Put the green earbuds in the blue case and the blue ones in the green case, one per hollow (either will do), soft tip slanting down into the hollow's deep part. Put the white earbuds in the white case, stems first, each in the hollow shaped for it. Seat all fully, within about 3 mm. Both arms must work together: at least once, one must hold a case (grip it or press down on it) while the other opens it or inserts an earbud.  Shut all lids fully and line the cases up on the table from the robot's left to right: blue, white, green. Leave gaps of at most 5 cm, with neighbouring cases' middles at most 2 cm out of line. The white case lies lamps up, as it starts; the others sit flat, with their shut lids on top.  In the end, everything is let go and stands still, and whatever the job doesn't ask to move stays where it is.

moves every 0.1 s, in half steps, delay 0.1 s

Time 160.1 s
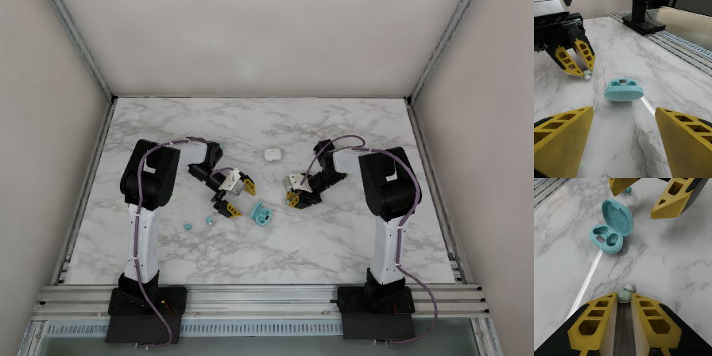C560 R515740364429567479472500596019 L485732357577544454450499414076

R502490499
R504482499
R504464499
R502446499
R499448504
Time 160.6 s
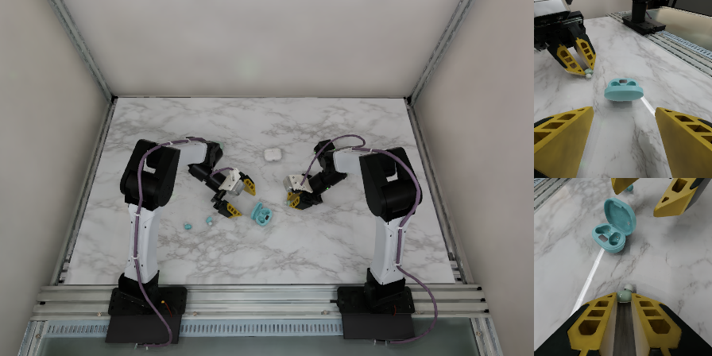C560 R516739363430568478472502596019 L485732357577544454450499414076

R495456509503500505500
R495472509502500507500
R496480507
R495480509502500507500
R495480509502500507500
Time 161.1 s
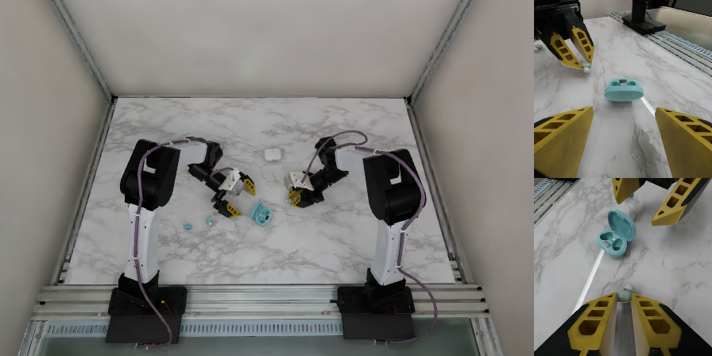C560 R516736363431569478472502596019 L485732357577544454450499414076

R495480509502500507500
R496484507502500507500
R495486503
R496490501
R498494501
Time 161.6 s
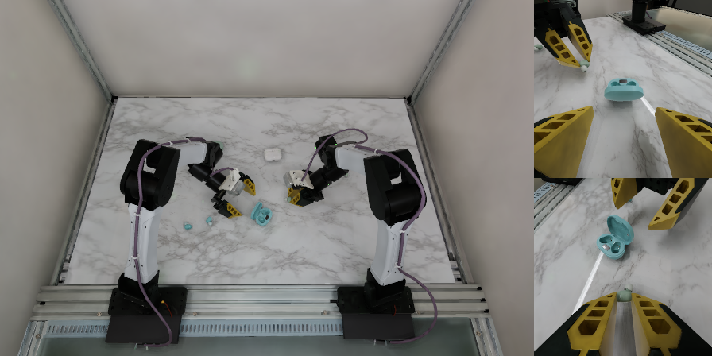C560 R516734363430568478472502596019 L485732357577544454450499414076

R498496501
hold
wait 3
R498498499493506496500 L486486511500496500500
R497494497487514494500 L473472521500490500500
R492488493478524491500 L457454533500484500500
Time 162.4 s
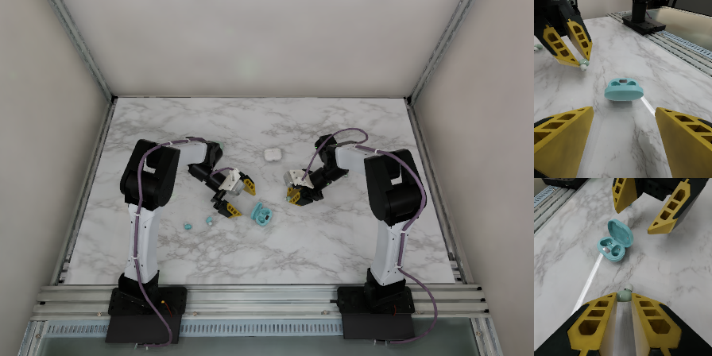C560 R515733363429567478472501596019 L485732358578544455450499413076

R491486489468532489500 L446436543500480500500
R491492487470528489500 L458434531502484501500
R489496482464530487500 L462428531502486499500
R486498477460532486500 L463430527500488500500
R483496474456536485500 L463434527500488500500
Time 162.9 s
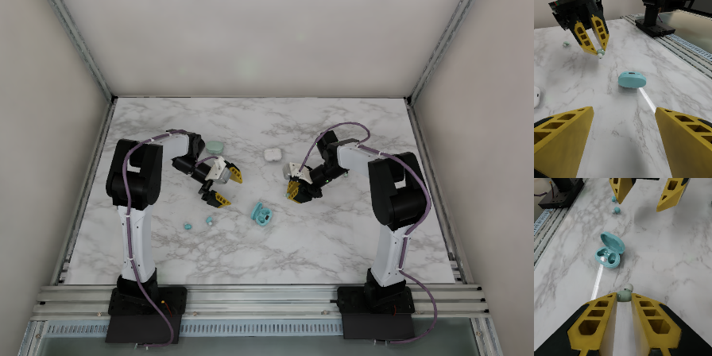C560 R514729364428566481488515598019 L476725365582544465461500408076

R483494472453540484500 L462436524500488500500
R483498472451542482500 L471444514500490500500
R486504471449542481500 L479450508500494500500
R487512471449542481500 L489460503
R487516471449544481500 L494466500
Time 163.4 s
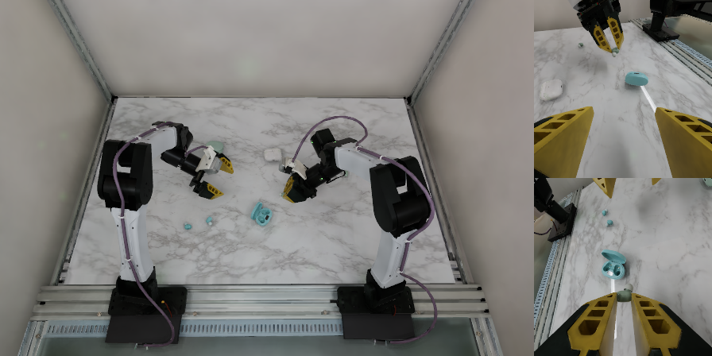C560 R511724362427566481508535593019 L471720369585544471468499405076

R489518474452544480500 L496470499
R486518477454544480500 L496472499
R484518483458542481500 L496472501
R485520487460544480500 L496472501
R484522489462544481500 L498474501
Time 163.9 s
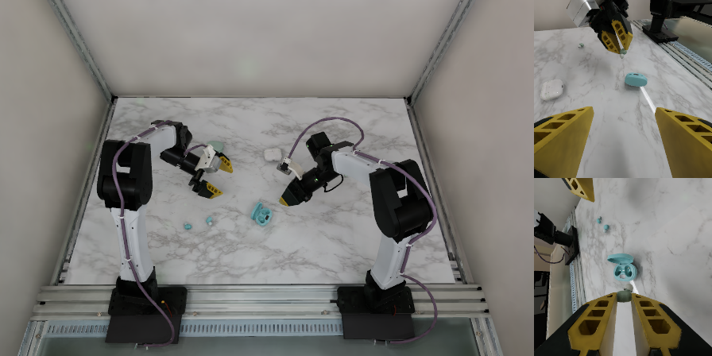C560 R509724357428566478534561572019 L470718370585544470468498405076

R486522492462544481500 L498482499
R485522494462544481500 L499494498
R485522494462544481500
R483522493464542481500
R483520493464542481500
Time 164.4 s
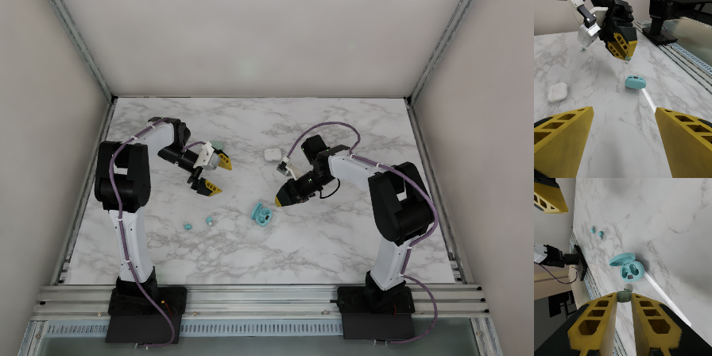C560 R506724354429567478552571547019 L470715370585544471468500405076

R483520493464542479500
R485522494464544479500
R485522494464544479500
R485522494464544479500
R485522496464544481500
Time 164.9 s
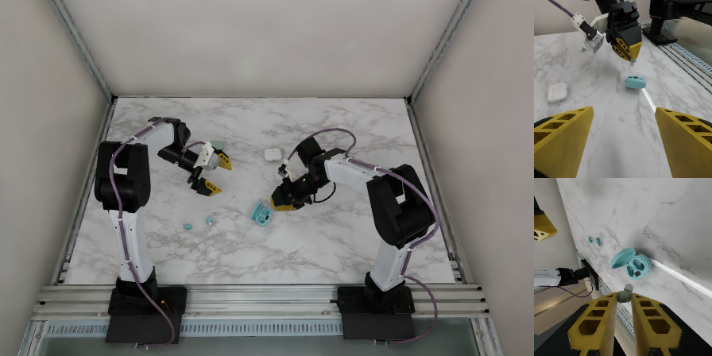C560 R503724351430568477567573511019 L470715370585544471468500405076

R485524496466544482500
R485524494466544482500
R485524494466544480500
R485522496466544480500
R484524497466544480500
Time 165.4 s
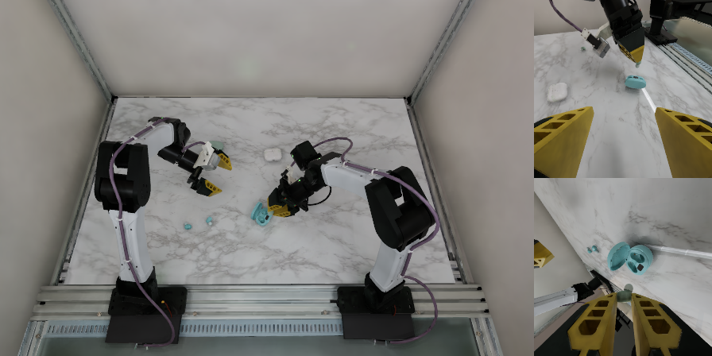C560 R500725349431568476572565477019 L470715370585544471468500405076

R486524498468542480500
R486526498472540483500
R488524499475534484500
R490524499481530486500
R491522504487524488500
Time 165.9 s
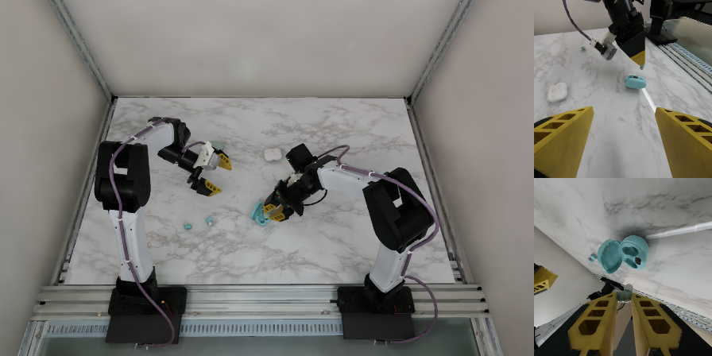C560 R498725347431568476570553451019 L470715370585544471468500405076

R493522504493518490500
R496522505498514491500
R496522505502510492500
R498522506504506493500
R498522506506504493500
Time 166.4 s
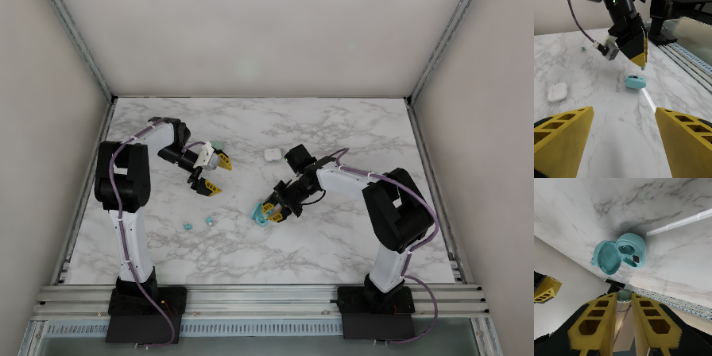C560 R497725346431568476566545440019 L470715370585544471468500405076

R498520506506504493500
R499518504506504495500
R498512506505502497500
R498506506
R498502506
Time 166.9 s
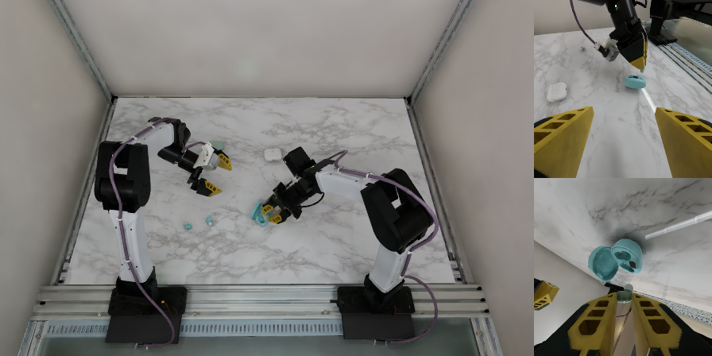C560 R497728347433571478566545440019 L470715369585544471468499405076

hold
hold
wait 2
R497512497502498499500
R494524498504498499500
R492530498
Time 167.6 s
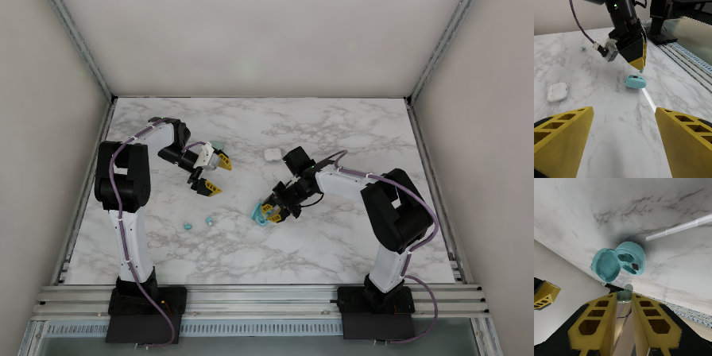C560 R497728347432571480566546441019 L470715370585544471468500405076

R494532500504500499500
R494530505
R496532505
R497534503
R498536501
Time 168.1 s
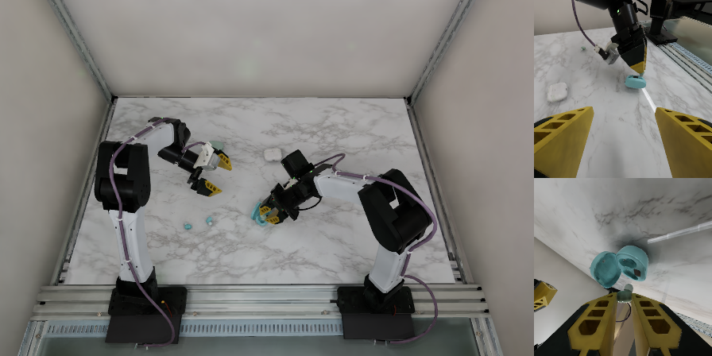C560 R496730348432571482566550444019 L470715370585544471468500405076

R501532498495500494500
R501526498495500494500
R502522499
R502520499
R501520498497500497514
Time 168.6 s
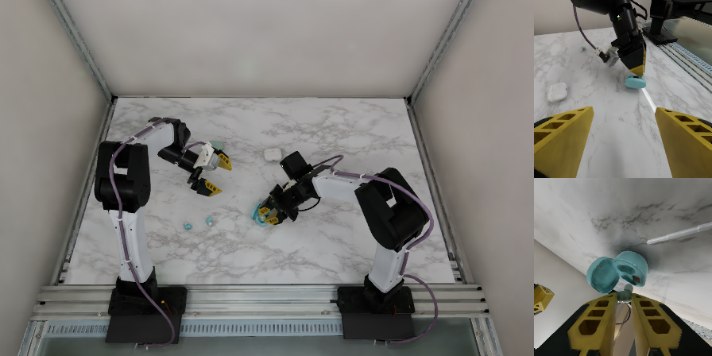C560 R495732348432571482566549444019 L470715370585544471468500405076

R501520498497500497506
R501516498
R500510500
hold
hold
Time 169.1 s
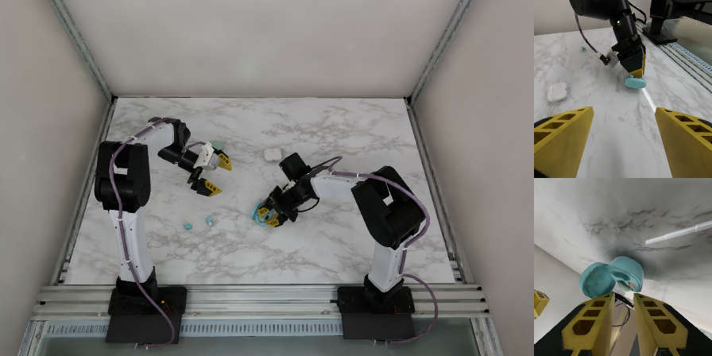C560 R495734347433572481567548443026 L470715370585544471468500405076

hold
R503490497
R507478496
R508468494
R510456495
R512446495
R512434495
R508440500
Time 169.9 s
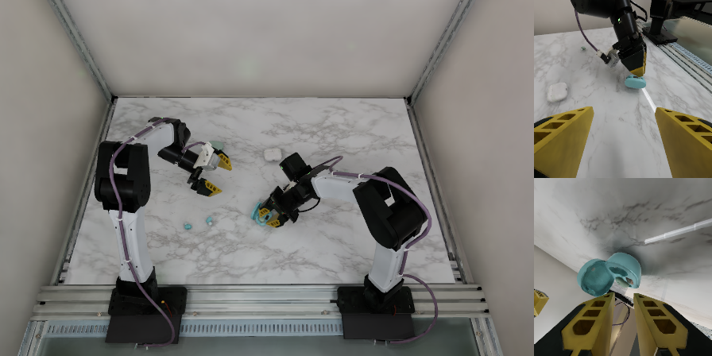C560 R496733346434572481567546442026 L470715370585544471468500405076

R507450504
R505462504
R505466504
R505466506
R504466507
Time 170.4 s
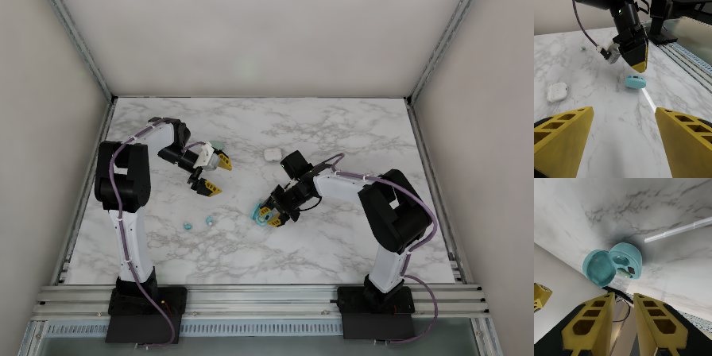C560 R497730346434572480567546442026 L470715370585544471468500405076

R502468507
R501478504
R503492503
hold
hold
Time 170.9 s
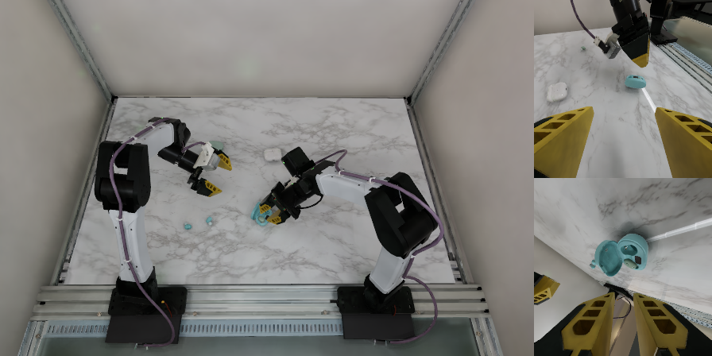C560 R497726346433572481567548443026 L470715370585544471468500405076

hold
hold
hold
R510502507506496502513
R523504515514490502513
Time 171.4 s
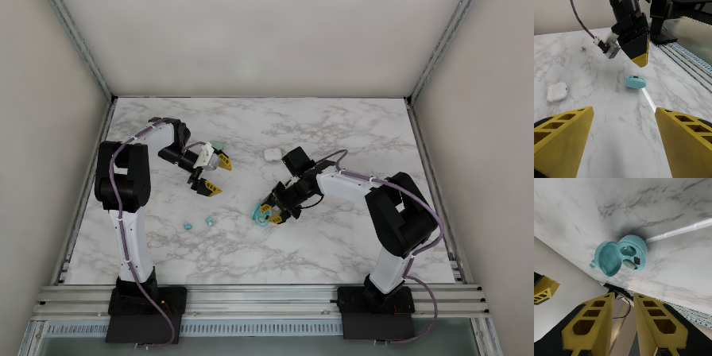C560 R497726346433572481567548443026 L470715370585544471468500405076

R541506524527482501508
R552508528535474502500
R561508528541468502500
R565510527544466500500
R566510525546464501500
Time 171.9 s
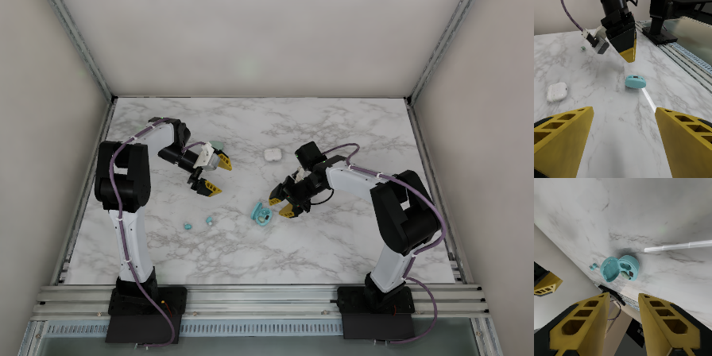C560 R505727353433573487571558459038 L470715370585544471468500405076

R566510523548462501500
R567512521546462499500
R568514518546460499500
R566516515546460499500
R564516515546460499500
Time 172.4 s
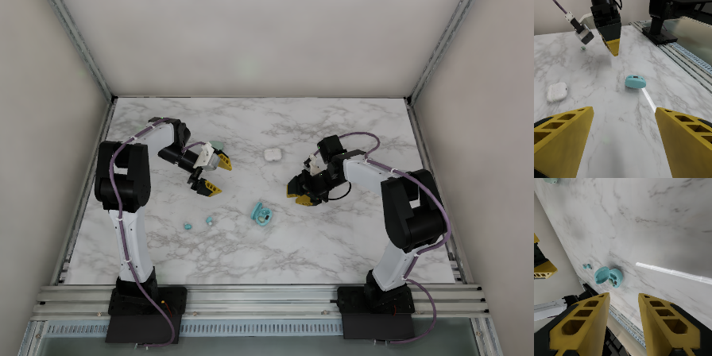C560 R517727361433574495574566488038 L470715370585544471468500405076

R564516517544460498500
R563518514544460500500
R561520513542460500500
R558520517541460502500
R554522516541460503500
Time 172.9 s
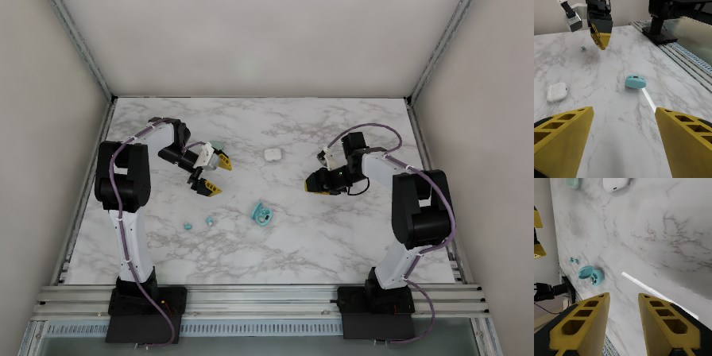C560 R531727368433574505573564523038 L470715370585544471468500405076

R553522519540460505500
R550520523540458505500
R549516525540458505500
R547516524541458508500
R546518520540458507500
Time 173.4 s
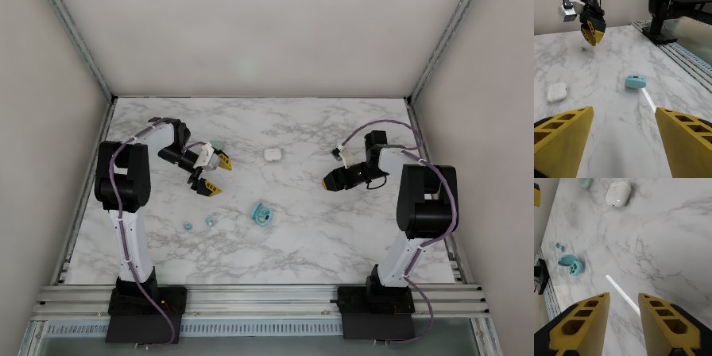C560 R546729376433573513565550557038 L470715370585544471468500405076

R545518517539458509500
R543516517539458509500
R543516517539460509500
R543516517538460511500
R539516516536460511500
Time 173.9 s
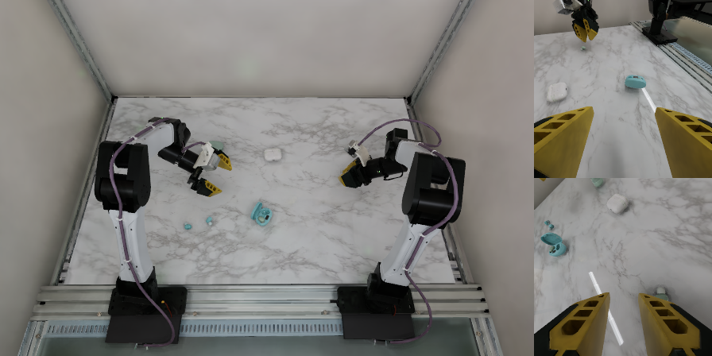C560 R559730384429568519551530581038 L470715370585544471468500405076

R534516512532462511500
R517516499521470512500
R510514493517474513500
R505514491513478514500
R506514495509482513500
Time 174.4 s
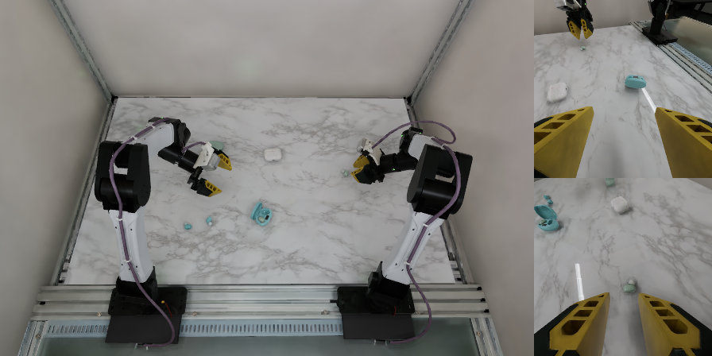C560 R568731389426565521535511593038 L470715370585544471468500405076

R500516492502486513500
R497516489500488515500
R496516486498490514500
R498516487498492514500
R497516489496492513500
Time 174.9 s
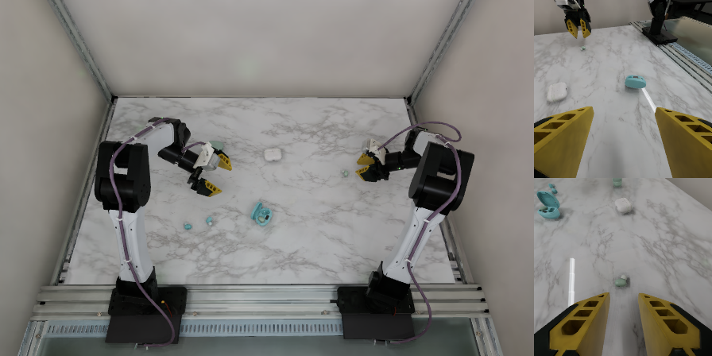C560 R571731391424562520526500597038 L470715370585544471468500405076

R497516489496494513500
R495516488496494515500
R492516485492496514500
R488516484490498514500
R484516483487500515500
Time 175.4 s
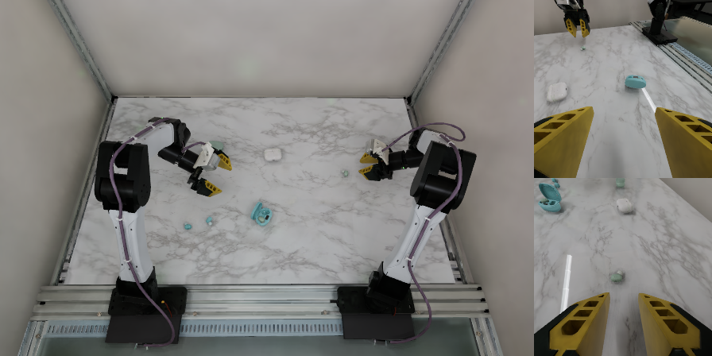C560 R574731393423561521521494598038 L470715370585544471468500405076

R482516482485500514500
R482516482485500514500
R484518483485502514500
R486516485488502511500
R491508489491502508500
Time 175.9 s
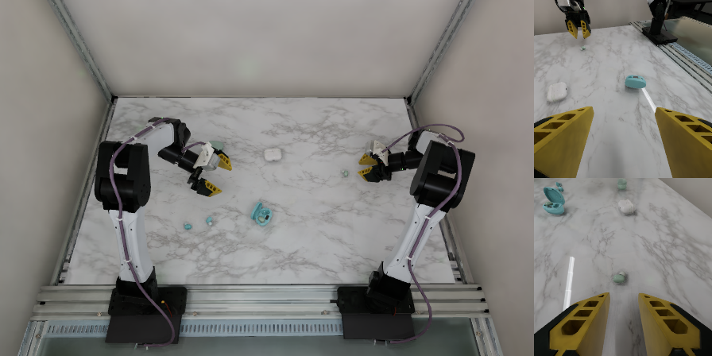C560 R573732392422559519521496598038 L470715370585544471468500405076

R492504491494500505500
R494504492495500503500
R496506493
R497504495
R499504496
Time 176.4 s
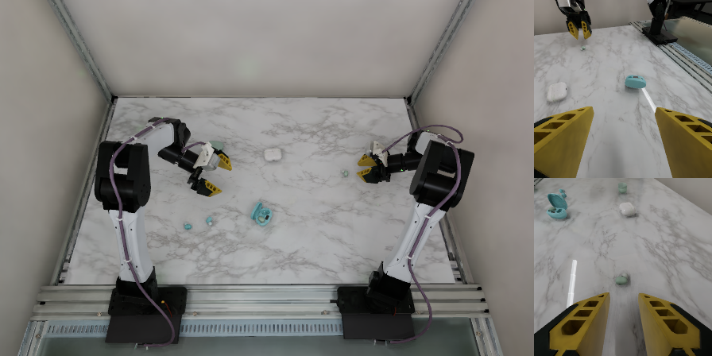C560 R572732391420557518521500598038 L470715370585544471468500405076

hold
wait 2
R487514500
R476526503
R475530507
R472528519
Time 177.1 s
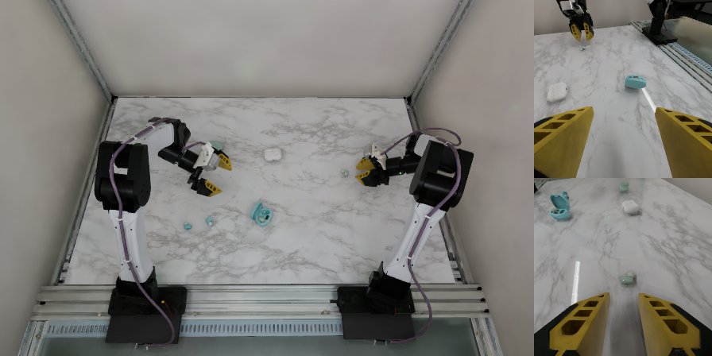C560 R571734389419557516522503598038 L470715370585544471468500405076

R474522526507500496496
R478518527509502498500
R481516528509502498494
R482514526509502498494
R487510523509502498494
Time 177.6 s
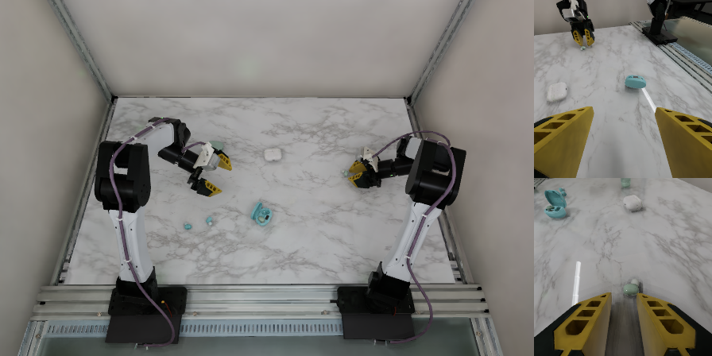C560 R566738389419557515521505598033 L470715370585544471468500405076

R492506521509500498500
R496502522509500496500
R496500520509500496500
R498500520509500496500
R498500520509500496500
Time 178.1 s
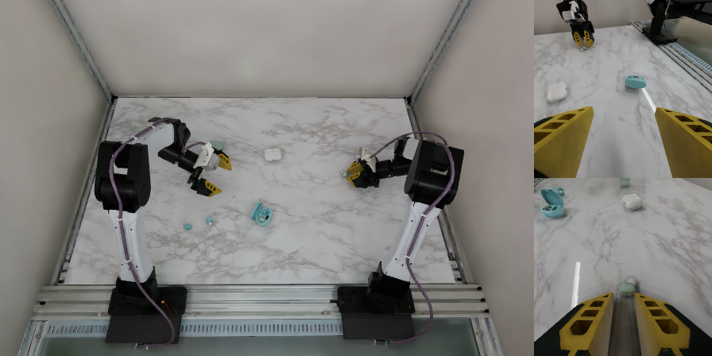C560 R565740389419557515522505597028 L470715370585544471468500405076

R497500518507500498500
R498500514507500498500
R502500509504500499495
R503498505502500499495
R502498501500500500494
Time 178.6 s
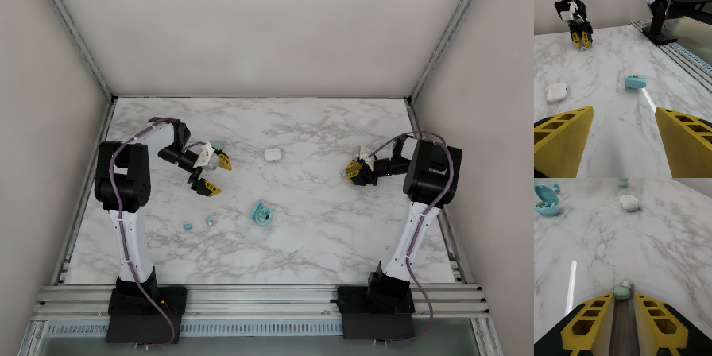C560 R565740392420557517522501598025 L470715370585544471468500405076

R502498501500500500494
R502498501500500500494
R502498501500500500494
R502498501500500500495
R502498501500500500495
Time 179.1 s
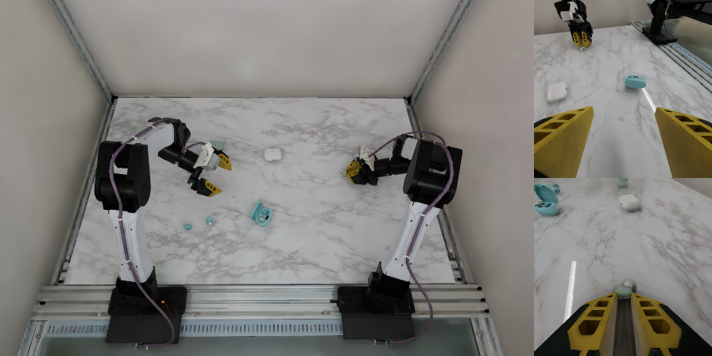C560 R565740392420557517522501598019 L470715370585544471468500405076

R502490501500500500507
R504484499
R504466499
R504448499
R503450497
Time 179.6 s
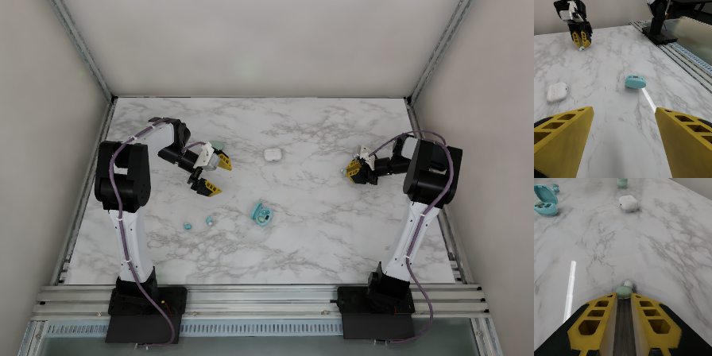C560 R565739392420557518522501598019 L470715370585544471468500405076

R504456495
R502462494
R503464497
R505464497
R504464499
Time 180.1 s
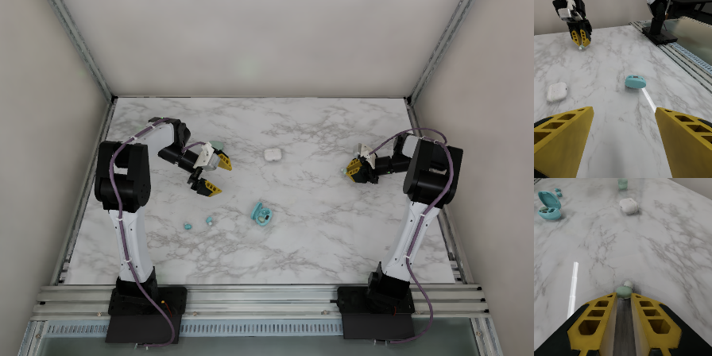C560 R565738392419557516522503598019 L470715370585544471468500405076

R504468499
R502478501
R502492499
hold
hold
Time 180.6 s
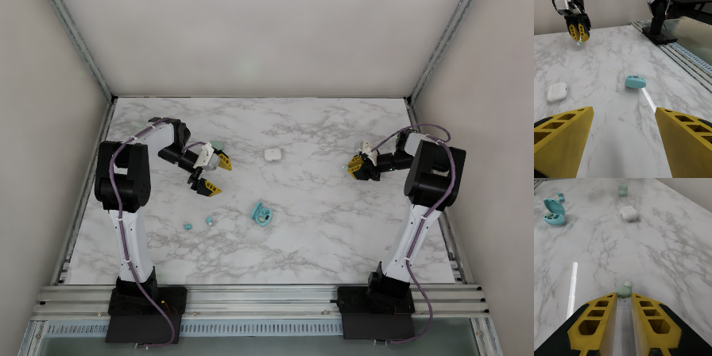C560 R565733392420557517522501598019 L470715370585544471468500405076

hold
hold
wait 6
R489502495493504496500
R479500488485510494500
R459500476472516490500
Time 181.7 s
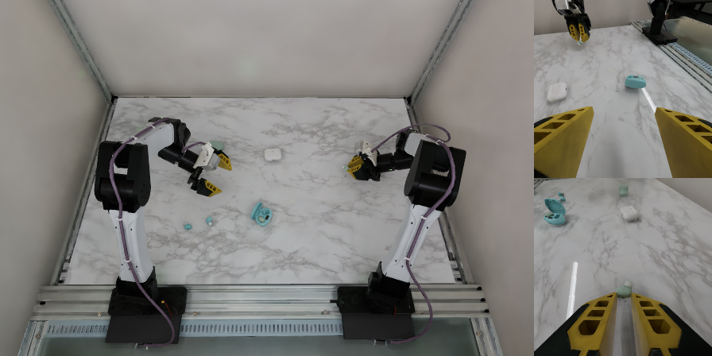C560 R565733391420557517522502598019 L470715370585544471468500405076

R444496469465520486500
R434496470461524483500
R435498473458528481500
R439504472456532481500
R443506473456532481500
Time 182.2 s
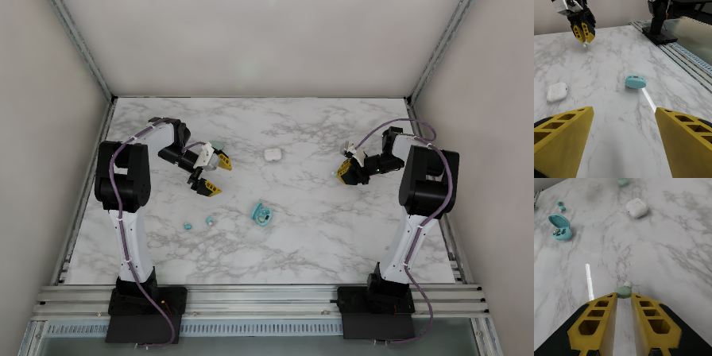C560 R554731384426566510532522592019 L470715370585544471468500405076

R442506471456534479500
R444504471456534479500
R442504471456534479500
R442504469456534479500
R444504465454534478500
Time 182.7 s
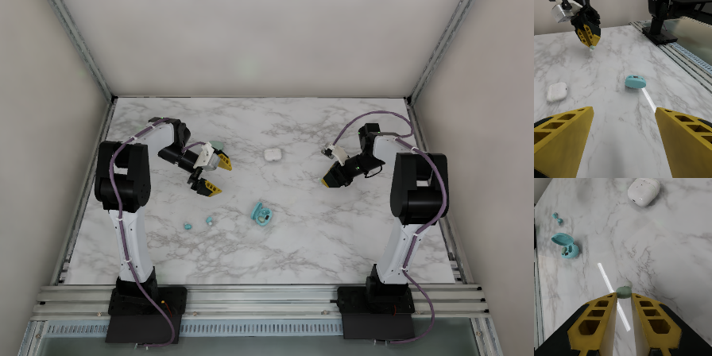C560 R541730378434575502548541577019 L470715370585544471468500405076

R443502460454534478500
R443498459452536478500
R443494460454536478500
R444490465456536479500
R443488467456534479500
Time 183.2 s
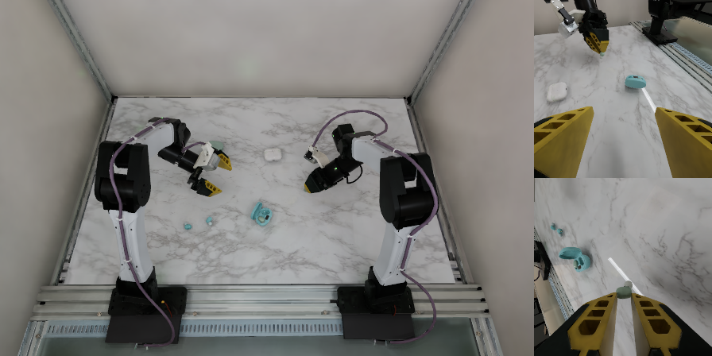C560 R530731371441580490563553557019 L470715370585544471468500405076

R443490467454534478500
R442494462452534478500
R441504458448534477500
R443514452447534474500
R443520452445532474500
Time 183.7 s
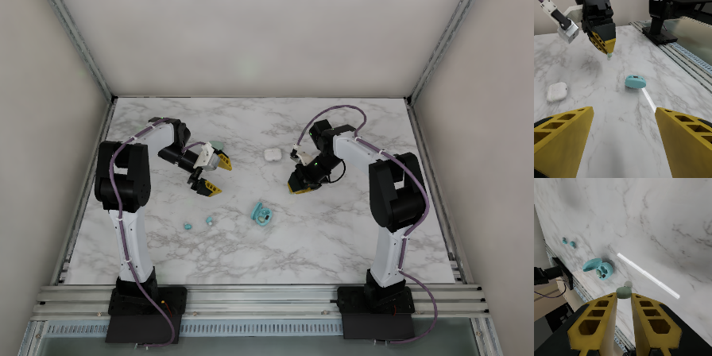C560 R518726366445581480575558533019 L470715370585544471468500405076

R449518454449530475500
R462516466460524480500
R468516468463522483500
R471514471467520486500
R469514472470518487500
